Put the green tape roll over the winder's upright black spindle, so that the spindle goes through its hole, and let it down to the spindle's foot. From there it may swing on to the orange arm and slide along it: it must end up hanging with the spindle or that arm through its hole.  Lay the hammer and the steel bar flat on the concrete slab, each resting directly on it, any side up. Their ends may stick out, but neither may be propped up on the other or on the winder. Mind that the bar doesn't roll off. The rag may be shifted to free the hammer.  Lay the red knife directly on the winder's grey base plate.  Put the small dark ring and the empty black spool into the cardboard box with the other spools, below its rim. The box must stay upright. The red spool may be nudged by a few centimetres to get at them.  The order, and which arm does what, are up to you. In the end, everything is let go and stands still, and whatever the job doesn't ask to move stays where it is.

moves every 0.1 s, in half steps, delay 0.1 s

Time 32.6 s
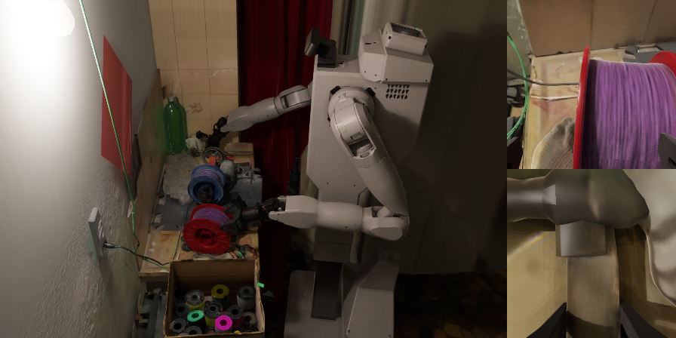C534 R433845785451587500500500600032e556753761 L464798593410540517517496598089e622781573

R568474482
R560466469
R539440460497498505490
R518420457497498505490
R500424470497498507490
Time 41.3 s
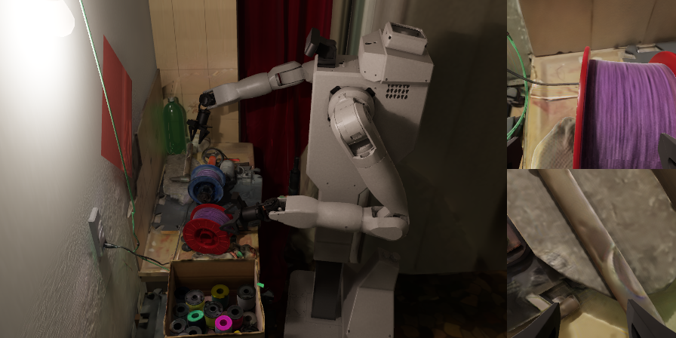C534 R424803750467588465415489552044e547728774 L464798593410540517517496598089e622781573

R563524545503536508500
R565530531503532506500
R561530515501530506500
R557530506501526506500
R556532498501524506500
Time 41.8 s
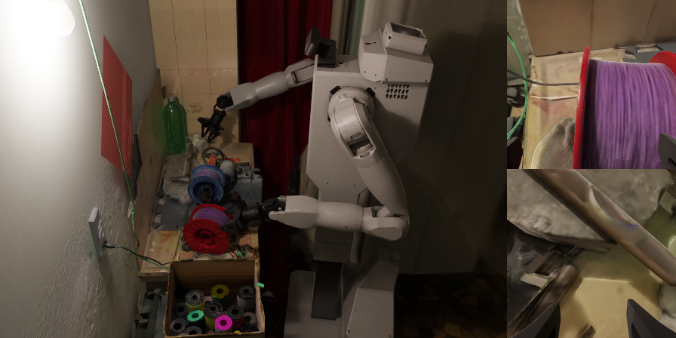C534 R435806759450585480438481576044e565728781 L464798593410540517517496598089e622781573

R556534498501524506500
R559536489501524506500
R558538485503524506500
R560540479501522506500
R559540477501522506500
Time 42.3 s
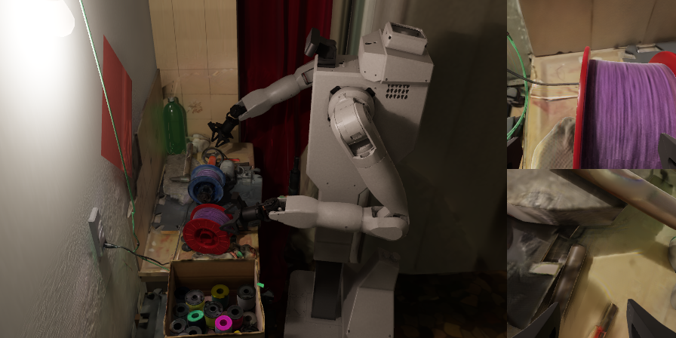C534 R446813757440580495459475587044e578729783 L464798593410540517517496598089e622781573

R562540479501524508500
R561540477501526510500
R563542475501526510500
R565544472499526510500
R551534476499520506500
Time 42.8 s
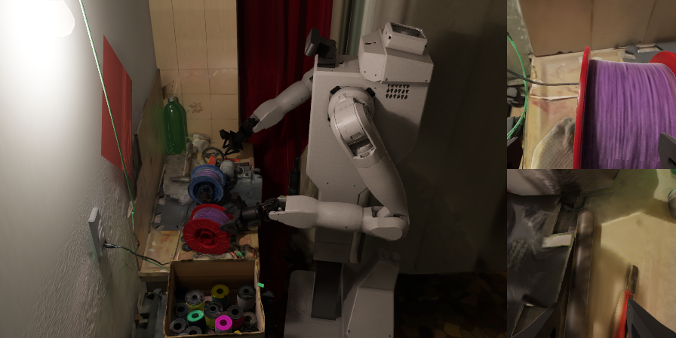C534 R460821754433573513484469594044e586733783 L464798593410540517517496598089e622781573

R536524481499512504500
R512510486498506502500
R501502494
hold
hold
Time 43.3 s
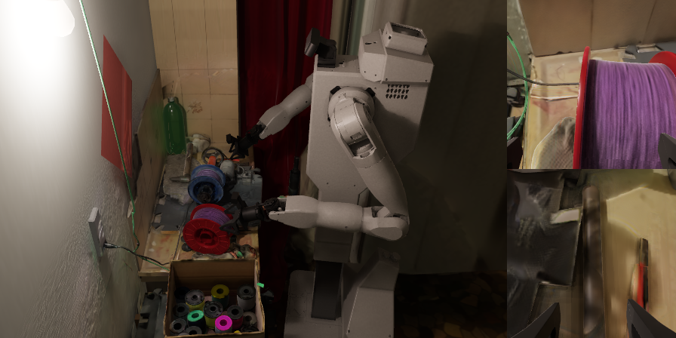C534 R466825751433572518492469595044e589735781 L464798593410540517517496598089e622781573

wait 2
R494518503501504492500
R491536507501506482500
R479556509500510472500
R470566515501512467500
R466564513502512469500
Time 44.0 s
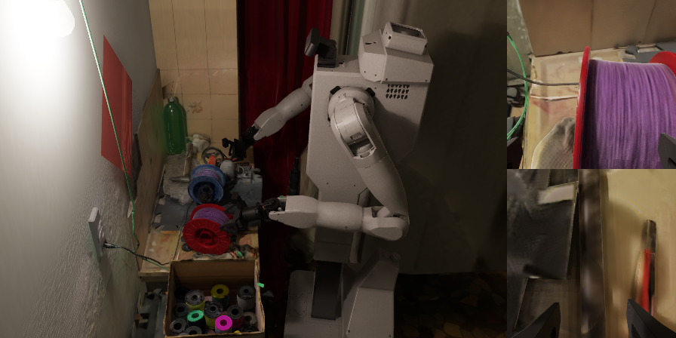C534 R463835755449583524493468595044e583742777 L464798593410540517517496598089e622781573

R469556507500510472500
R478542501499506482489
R482528503501504490489
R490520503499500496495e473494498
R493516505e476488503
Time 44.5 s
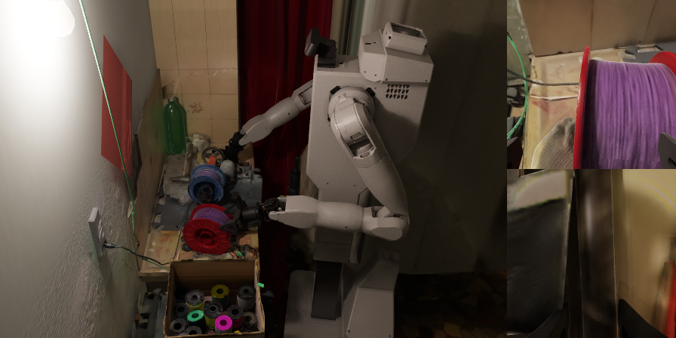C534 R459844756463589527493469595032e573750770 L464798593410540517517496598089e622781573

R493506505498500500467
R497504510502502500467
R502506500500500500478
R504506499500500500477
R504506499500500500477
R502504500
R502504500
R502504500
R502504500
R502504500
R502504500
R502504502
R502504500
R505484507
R508462513
R508432527
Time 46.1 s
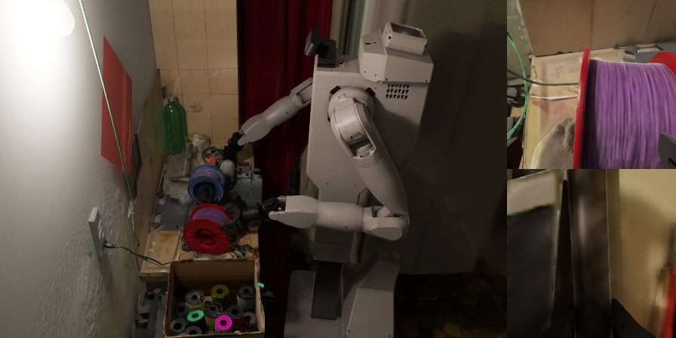C534 R458845756463589525494470595023e571747772 L464798593410540517517496598089e622781573

R502404544502496500490
R477380566507488505490e508412555
R458368573507480509490e500404555
R441370563505474509490e493410546
R433376554505472509490
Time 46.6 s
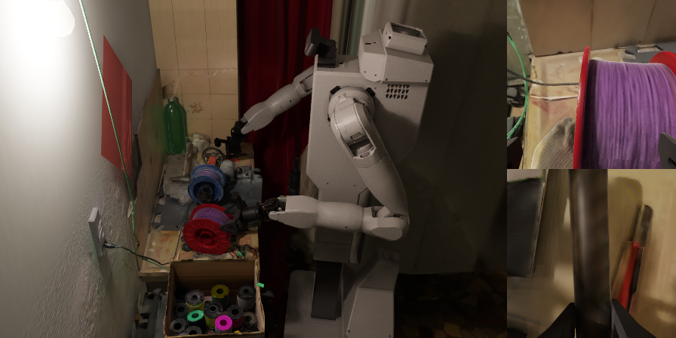C534 R462831762465592519481473594023e574735780 L464798593410540517517496598089e622781573

R425398541505470509490
R425420525503472508490
R421438514503472508490
R413446503503468508490
R402448492501466510490
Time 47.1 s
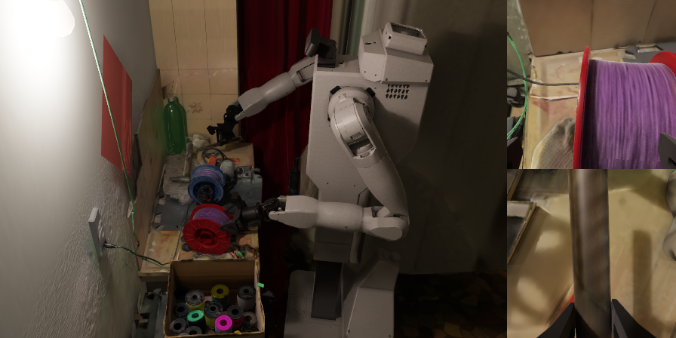C534 R450818768461592510456472586023e569725784 L464798593410540517517496598089e622781573

R394450481499464510490
R388452470499460508490e422486479
R388454464501458508490e415486474
R382452453501450510490
R376448441500448512490
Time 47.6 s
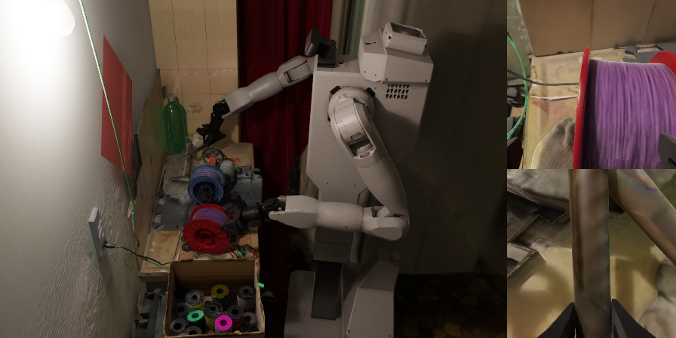C534 R432816762461592494428474564023e553724779 L464798593410540517517496598089e622781573

R388454438497452510490
R404464435497454508490
R416474440499458506490
R423478443499462506490
R428482448499464506490
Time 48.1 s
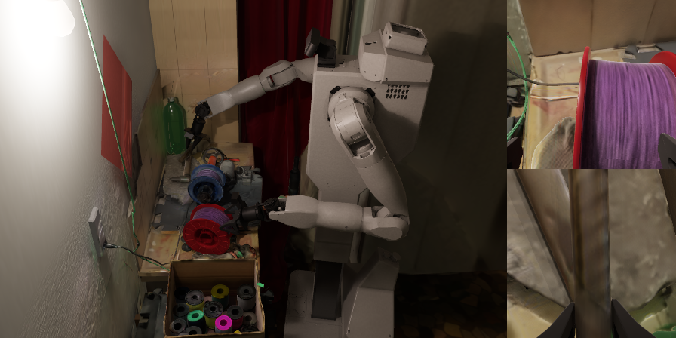C534 R412815747466591475407473526023e532726765 L464798593410540517517496598089e622781573

R434484449499466506490
R440490452499470506490
R445496454497472507490
R454510462497480507490
R463522467499486504490
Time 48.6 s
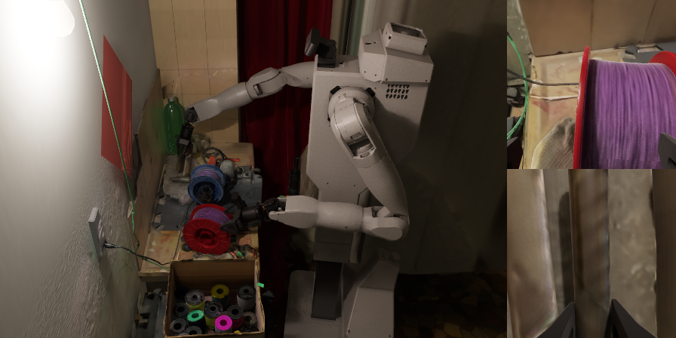C534 R403819738473591467404472501023e519729752 L464798593410540517517496598089e622781573

R474522477499494504490
R484520486
R486508488
R486500500
R488502502
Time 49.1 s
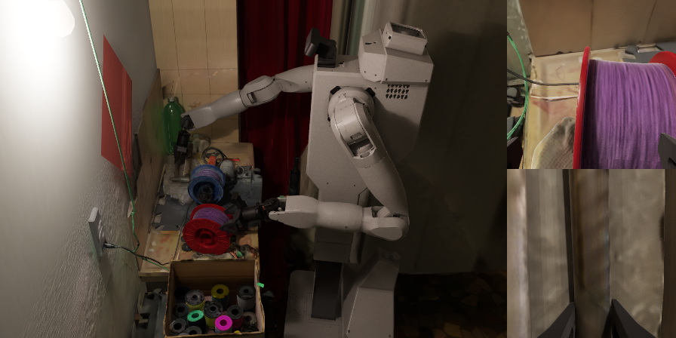C534 R400826734474590465404471496023e513733741 L464798593410540517517496598089e622781573

R491508505
R490502503
R492502501
R494502501
R494502501
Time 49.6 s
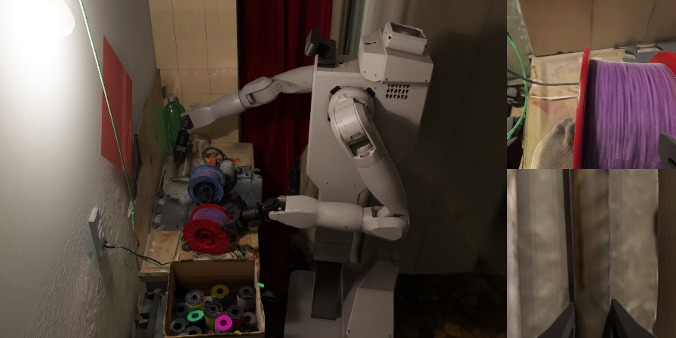C534 R399826734474590464405471496023e512733740 L464798593410540517517496598089e622781573

R494500501
R494500501
R494502501
R494502501
R498502500500502500514
R500502500500500500514
R503486504498500500512
R510470511
R513448516
R512430539
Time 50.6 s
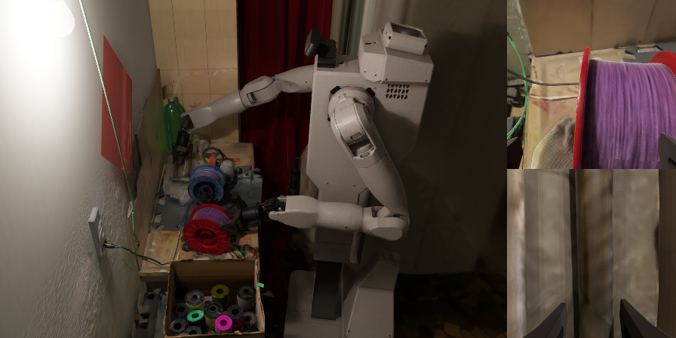C534 R401825732475589463404471494035e514732743 L464798593410540517517496598089e622781573

R511414549502506502500
R515410546500508502500
R524422541498514498515
R534438537495522495515
R542456540495528493508e559488558
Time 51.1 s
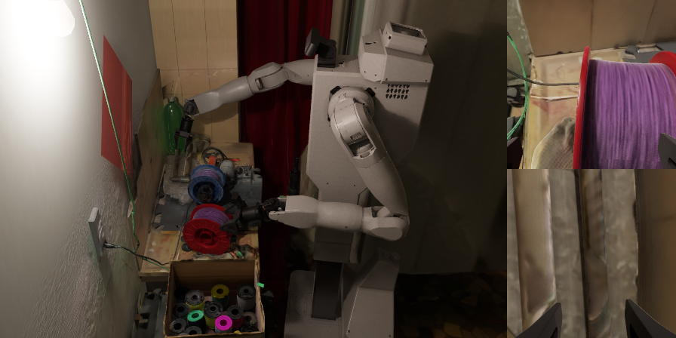C534 R406808740474590465404472502045e523723759 L464798593410540517517496598089e622781573

R547468542493530493500e562494553
R539488535495522495500
R532498528497514494500
R516498512500508498500
R504494499
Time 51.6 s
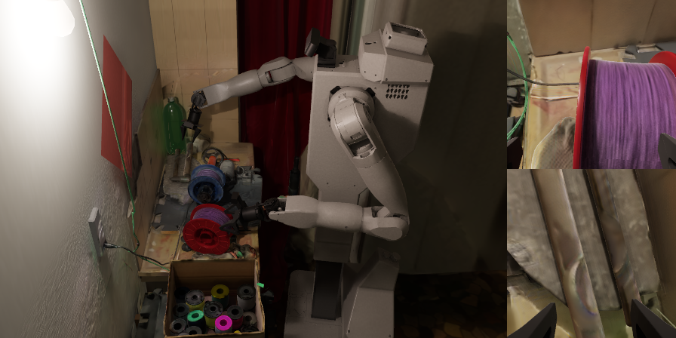C534 R414802748472590467405477521049e533721769 L464798593410540517517496598089e622781573

R499494494
R498494500
R498494502
hold
R511500508498510498500
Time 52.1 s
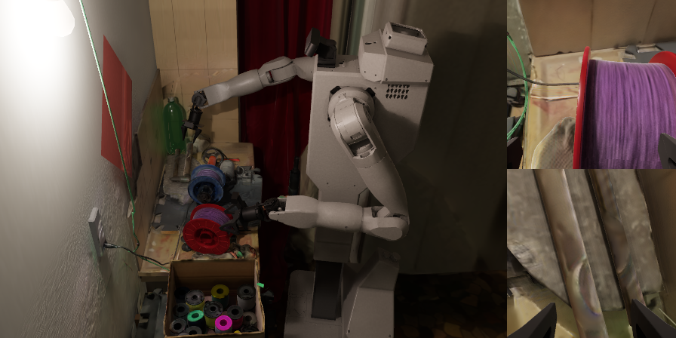C534 R414802747472590467405478521049e535721770 L464798593410540517517496598089e622781573

R520502515495518497500
R543504534491534495500
R561506556491546493500
R577510570491552491500
R581512567491554491500
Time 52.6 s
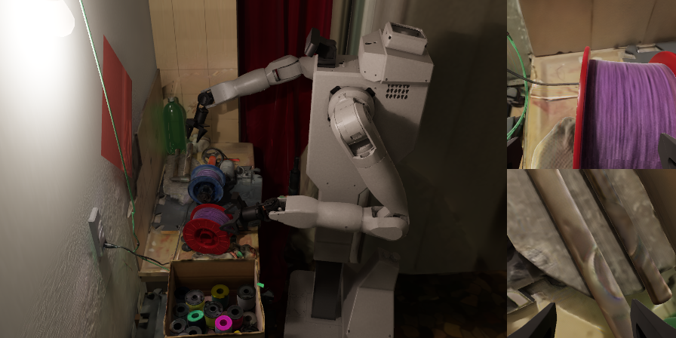C534 R421802751465588469413482547049e543721775 L464798593410540517517496598089e622781573

R583520557491552491500
R586528546491550491500
R584536538493546493500
R584542532493542495500
R581546527493538495500
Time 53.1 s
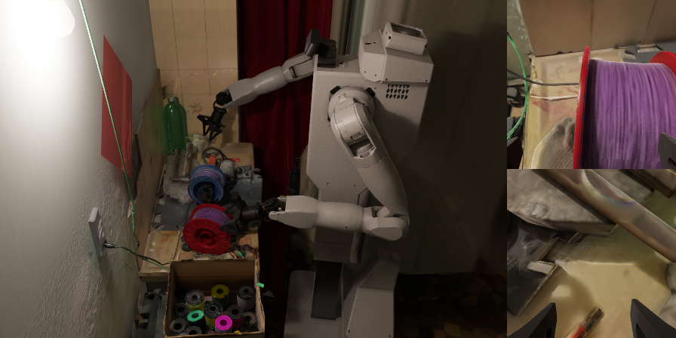C534 R438806763457588480443491582049e563721784 L464798593410540517517496598089e622781573

R580546523493536495500
R578548521495536497500
R578550519495536497500
R581554516495538497500
R583556516495540497500
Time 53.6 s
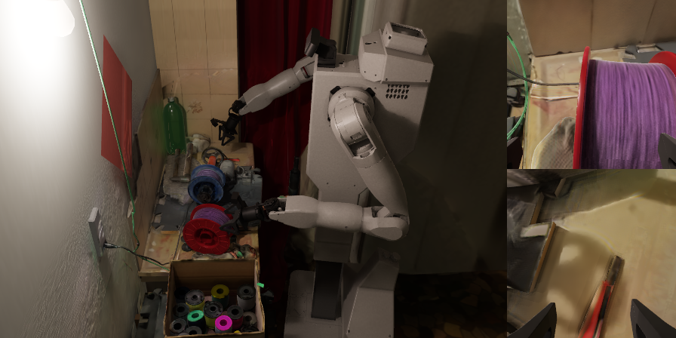C534 R455817769453588491475496597049e577721787 L464798593410540517517496598089e622781573

R581552514493536497500
R577548517494534499500
R553532516498526498500
R534520511500516498500
R511506504500506502500
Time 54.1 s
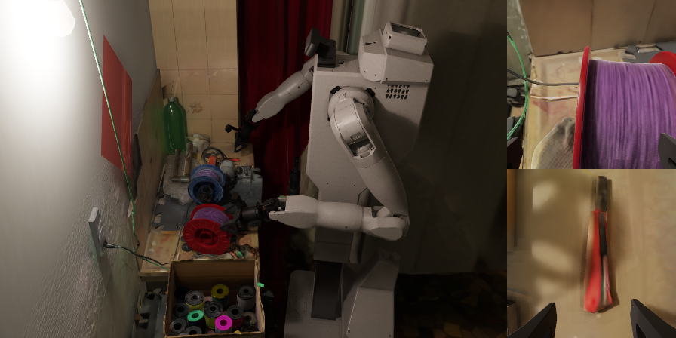C534 R473829772454589502505500600049e586720788 L464798593410540517517496598089e622781573

hold
R501498504
R501496504
R499496504
hold
hold
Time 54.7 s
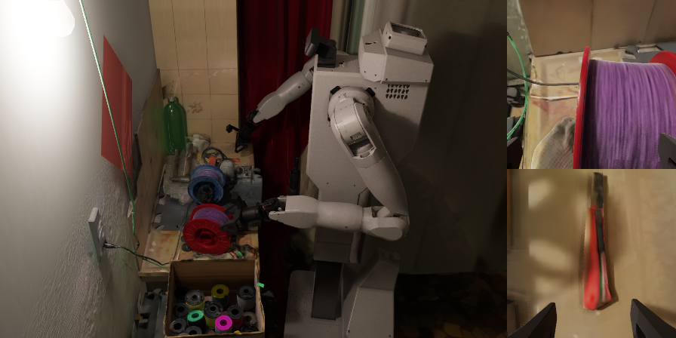C534 R473829772453588503506500600049e587720788 L464798593410540517517496598089e622781573

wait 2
R492516501
R484532500
R470556502
R458570486
R459564482
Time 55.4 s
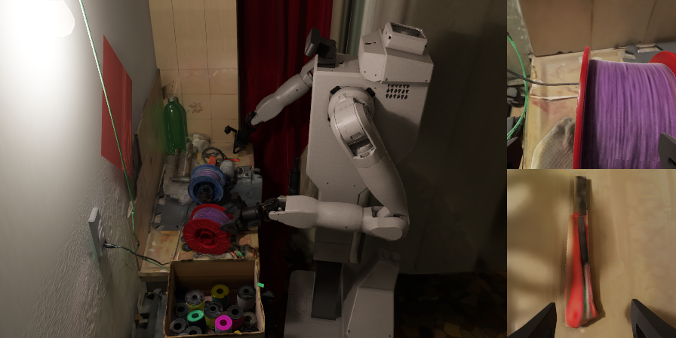C534 R469835776453588504507499600049e584724786 L464798593410540517517496598089e622781573

R465550485
R475530492498500500491
R481518497498500500491
R488512498500500500495
R490512499
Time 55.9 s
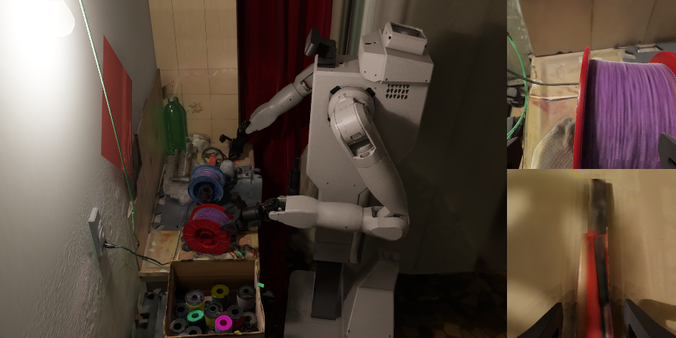C534 R463844773453588502507501600040e577733782 L464798593410540517517496598089e622781573

R493508497500500500460
R493504491498498500460
R495502491500498500475
R497502494500498500475
R497502492500498500475
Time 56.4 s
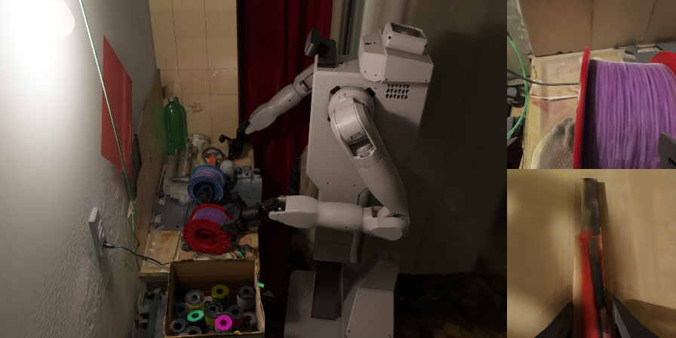C534 R463845775453588503507500600026e576734781 L464798593410540517517496598089e622781573

R497502494
R497502494
R499502496
hold
hold
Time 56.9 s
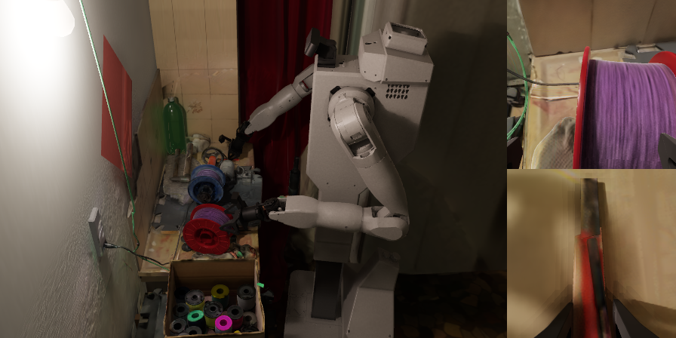C534 R462845774453588503506500600026e576733781 L464798593410540517517496598089e622781573

hold
R504478499
R506456499
R510420497
R516392514
R530384512
R541392502
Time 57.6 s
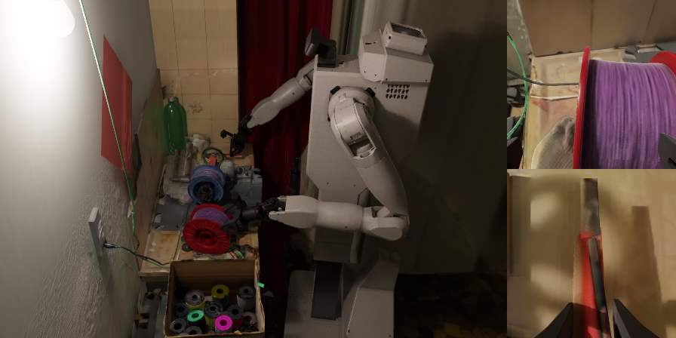C534 R466829770453588502505501600026e583724786 L464798593410540517517496598089e622781573

R562414479
R572426467
R578432450500494500490
R580432438500488502490
R568446413499474504490
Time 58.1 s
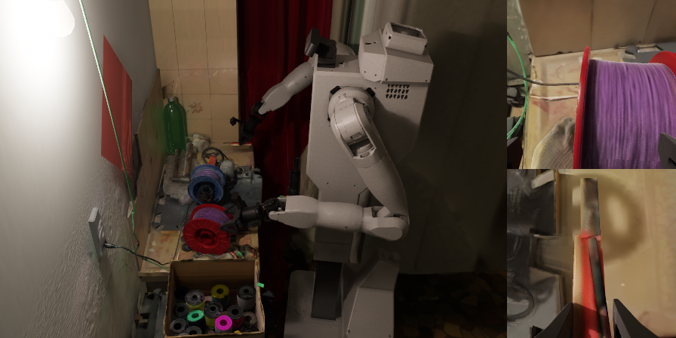C534 R480811760452588501502501600026e593709791 L464798593410540517517496598089e622781573

R557460395499464504490
R541478379499454504490
R529488366497448505490
R518500364499450504490
R510506361498452502490
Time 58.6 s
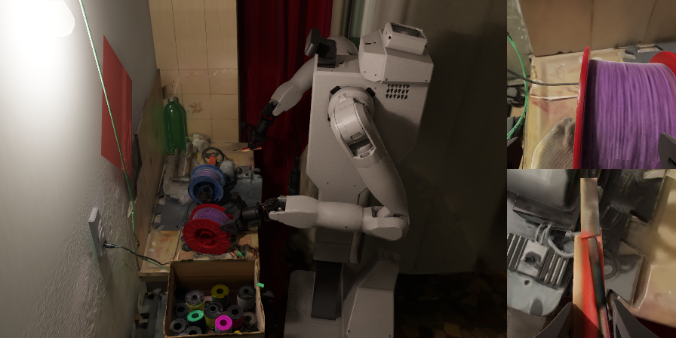C534 R492805733452586483466499594026e598704792 L464798593410540517517496598089e622781573

R501512366496458501490
R492514376498464500490
R484516393500470502490e458582476
R481520400500474500490e457582470
R484532405499478496490e453580467
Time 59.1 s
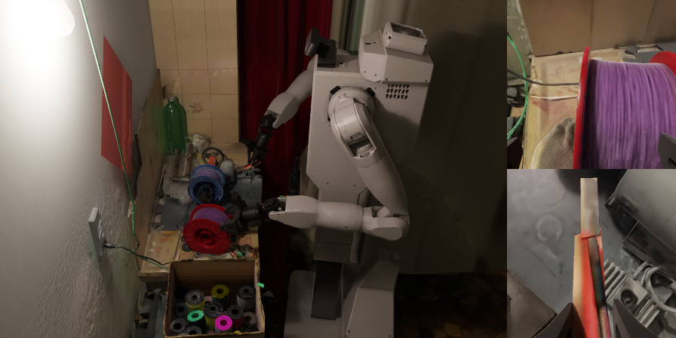C534 R492809704460586469437499578026e588719788 L464798593410540517517496598089e622781573

R486538405499478494490
R483532410500480498490
R472526417502482500490
R473544429502486500490
R474556435500490500490
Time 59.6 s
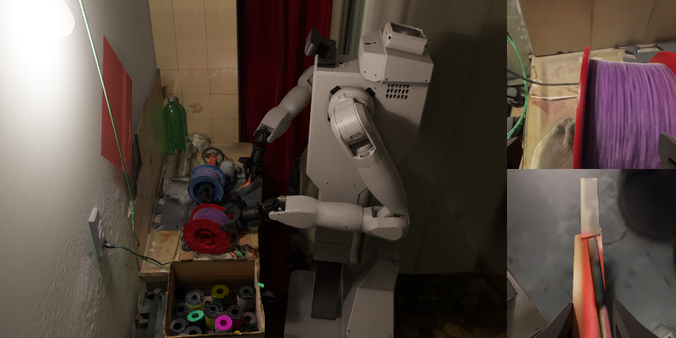C534 R489819683469588464424500565026e576736780 L464798593410540517517496598089e622781573

R485568454e457538466
R491568469e468530472
R484542488
R481520497
R490514499
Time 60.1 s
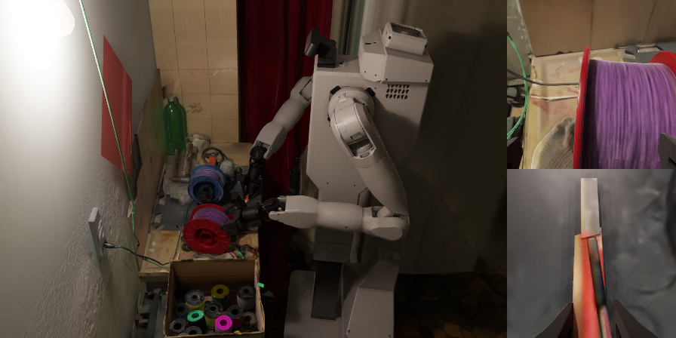C534 R487835674472589463422501562026e567746772 L464798593410540517517496598089e622781573

R496512501
R497508505
hold
Re494494503
Re494494503
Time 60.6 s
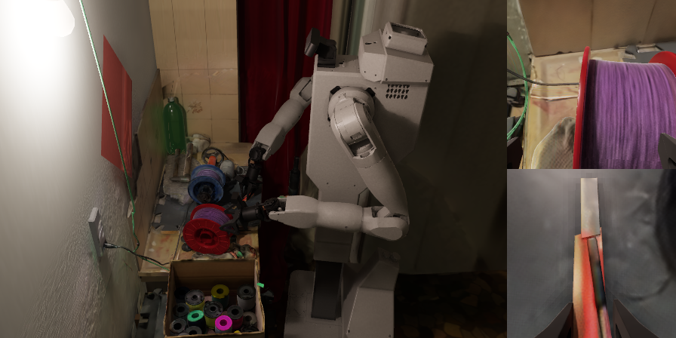C534 R485836674470588463422500562026e567746771 L464798593410540517517496598089e622781573

hold
R499500504
hold
R503502504
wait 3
R500498498500500500519
R500496498500500500519
R503476504500500500517
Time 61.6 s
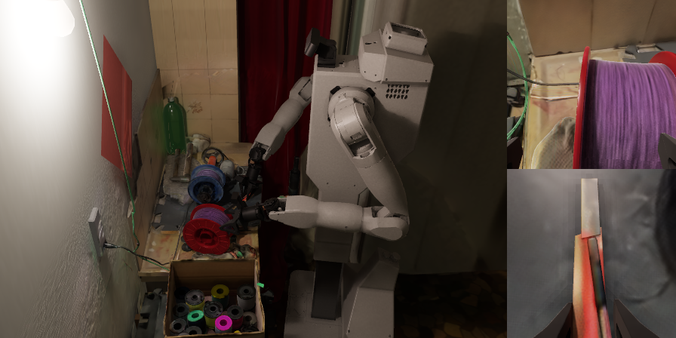C534 R485835674470588463422500562033e566745772 L464798593410540517517496598089e622781573

R507454507
R515420518
R511392535
R507392549499500504500
R510410557e532418550
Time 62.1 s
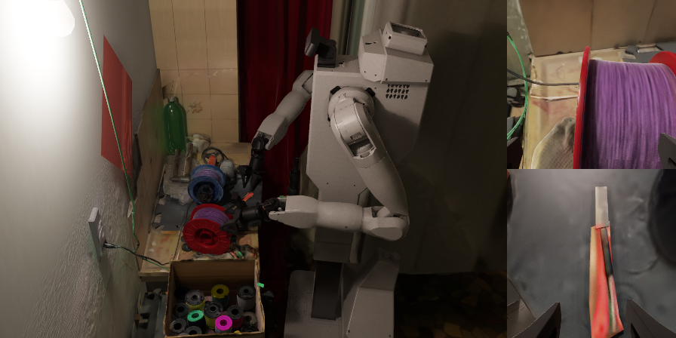C534 R489820677471588462422501562043e570738778 L464798593410540517517496598089e622781573

R515430562499500504500e537418547
R512434565497500507500
R511438563495500507500
R512444565497500505500
R506458552
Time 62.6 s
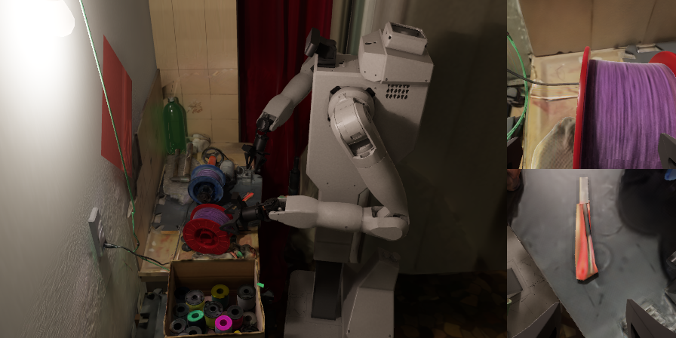C534 R494805691469586459422502562043e580721787 L464798593410540517517496598089e622781573

R501468536499500506500
R502482514
R502490498
R499494494
R499494494
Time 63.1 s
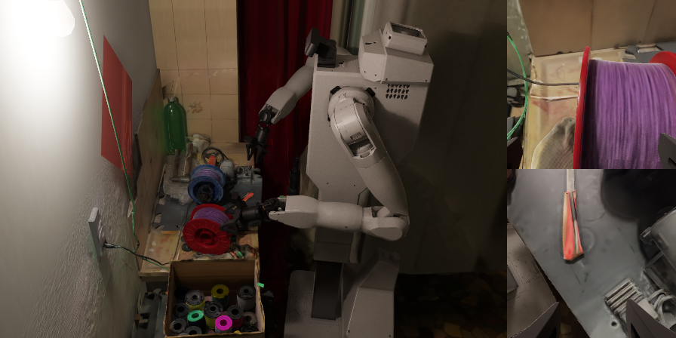C534 R494800699467585459422500563043e586713790 L464798593410540517517496598089e622781573

R499494494
R499494494
R497496496
R498496498
hold
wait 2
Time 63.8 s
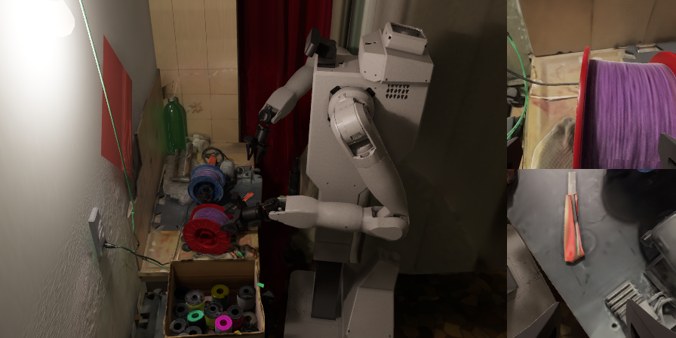C534 R494800698467585459422500563043e586713790 L464798593410540517517496598089e622781573

hold
L514502502498500500460
L529504504498500498460
L552508509497502496468
L568512510495502495488
L570514510493500495500e563460477
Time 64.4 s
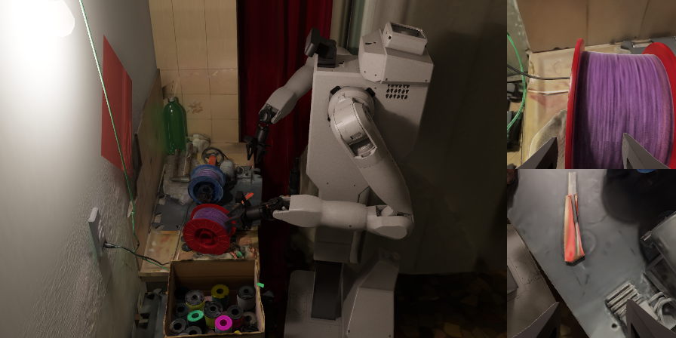C534 R494800698467585458422500562043e586713790 L470798594411541518518497598042e627779573

L566512508493500497500e557460473
L548506507
L531504502
L514502498
hold
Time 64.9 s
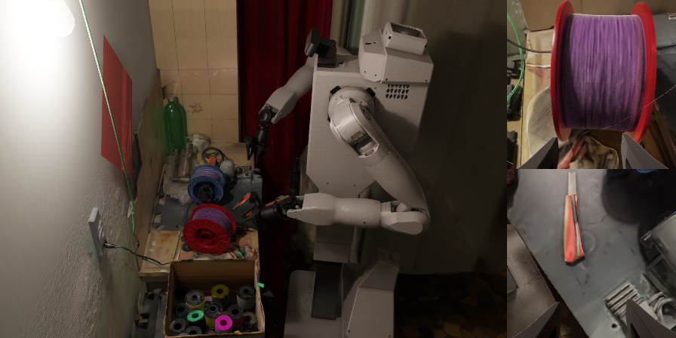C534 R494800698467585458422500562043e586713790 L483801596412544517518499598041e638771570

hold
hold
hold
L499500504e497502494
L494504515e490506485
L491512532502500502500e482510474
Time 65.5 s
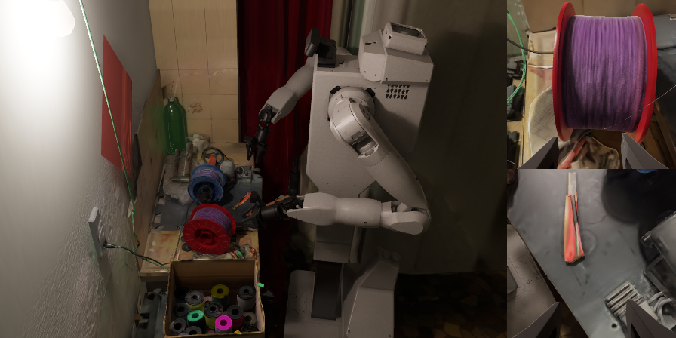C534 R494800698467585458422500562043e586713790 L483801597411544516518500598041e638771568

L486518544505500505500e472514464
L489530550505500503500e465516455
L495540551504498501500e460516447
L501544550504496501500e453516442
L509552547502496500500e451514439
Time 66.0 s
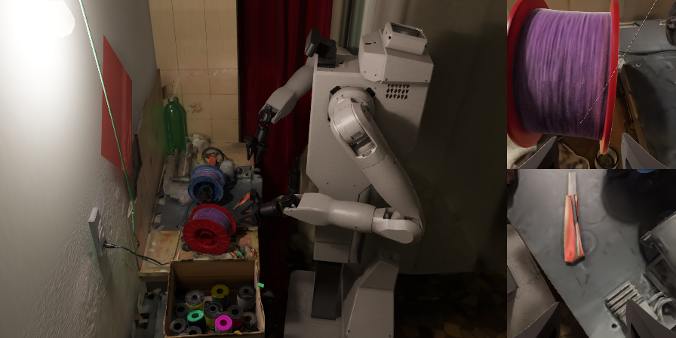C534 R494800698467585458422500562043e586713790 L481807609410540515515496599041e631774559

L515560536497496496500e449510439
L522564523495494495500e449508441
L524562513495494495500e451506443
L527560504495494495500e456502448
L525552494493494495500e461500457
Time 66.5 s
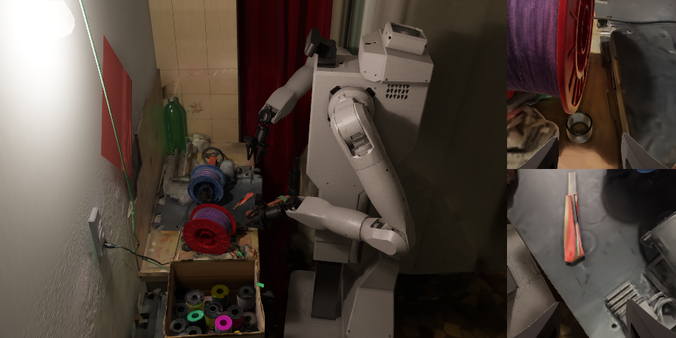C534 R494800698467585458422500562043e586713790 L488822617410544509508497600041e620776546

L519540491493496495500e471500468
L509524493e481500481
L499510496e489500492
hold
hold
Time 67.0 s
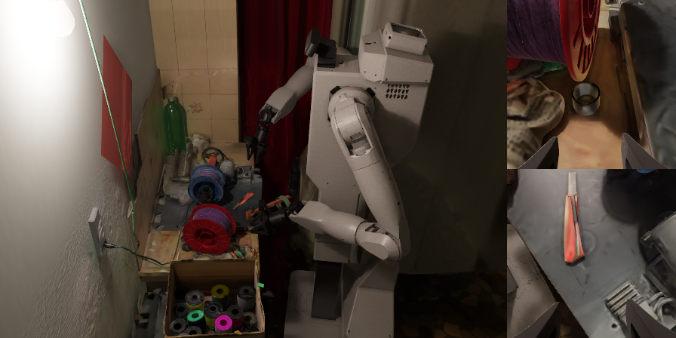C534 R494800698467585458422500562043e586713790 L491828616411546505506500600041e615776540

hold
hold
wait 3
L488510500
L474520500
L458528500e484520531
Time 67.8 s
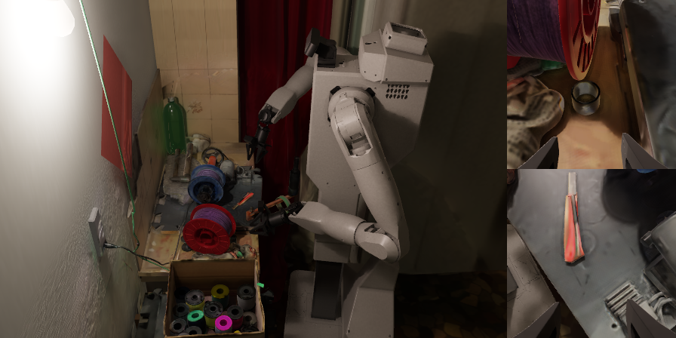C534 R494800698467585458422500562043e586713790 L490831615412547504505501600041e613777541

L448530502500502502500e481522535
L448532502
L448532504500502502500
L458524502
L468516503
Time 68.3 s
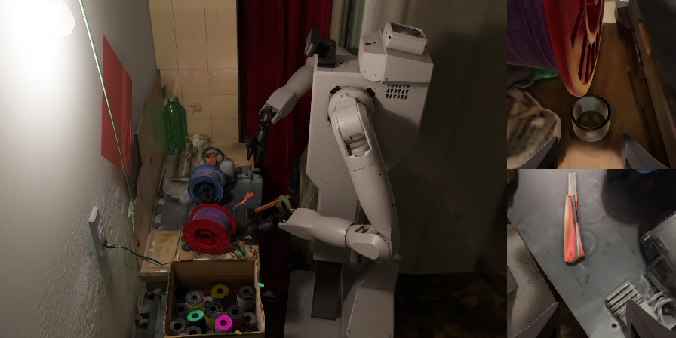C534 R494800698467585458422500562043e586713790 L479839615411546506507501600041e607781545

L476512503
L479512507
L479510507
L482510505
L490506503502502502460
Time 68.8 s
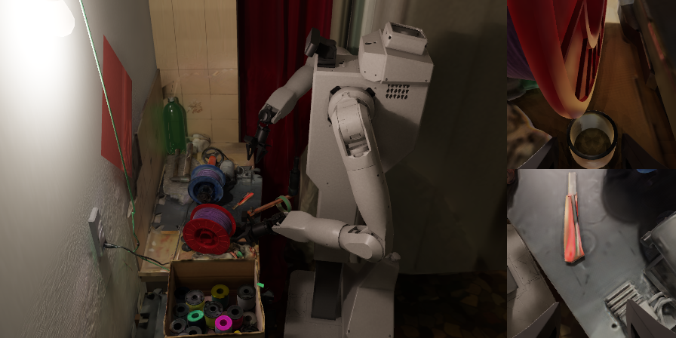C534 R494800698467585458422500562043e586713790 L473842615411546506507501600041e603783547

L496502503502502500460
L498500500500500500470
L498500500500500500470
L500500502500500500470
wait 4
L518492499
L536482497
L549462493500502498490
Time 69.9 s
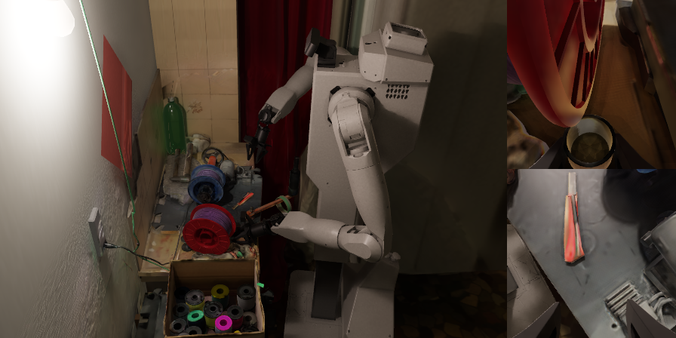C534 R494800698467585458422500562043e586713790 L473842616411545507508500600032e603783546

L561450487499504496490
L554430470499512494490
L542414457497516490490
L524410442497514490490
L514416441497514492490
